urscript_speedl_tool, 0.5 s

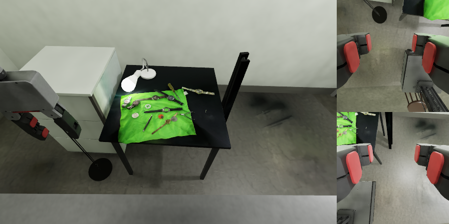R 499 333 197, 0 82 58, 100 0 1, 106. L -428 534 337, 1 100 4, 100 -1 0, 106. Base. Camera 760, 0 77 64, 100 1 0

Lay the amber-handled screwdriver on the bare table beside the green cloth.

speedl(in_tool([0.003, -0.001, -0.001, 0.00, 0.01, 0.00]), a=5) # right
rq_move(0) # right
speedl(in_tool([0.000, -0.002, 0.001, 0.00, 0.00, 0.00]), a=5) # left
rq_move(0) # left
set_base([0.014, -0.011, 0.042])
